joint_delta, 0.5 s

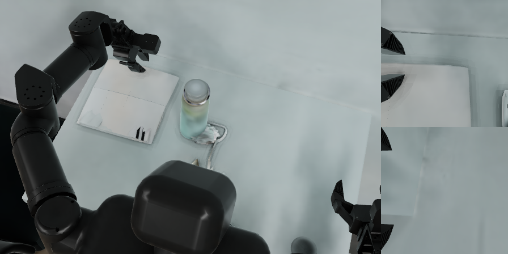R joints 24 -8 -48 -161 -26 61 37, 369 -347 957, 94 22 -25, 23 -97 2, 94. L joints 93 136 88 -55 11 5 -61, 651 334 816, 30 -21 -93, -95 1 -31, 29. Camera -218 -100 2011, 49 16 -86, 30 -95 0

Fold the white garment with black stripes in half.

L462456505410500551468520
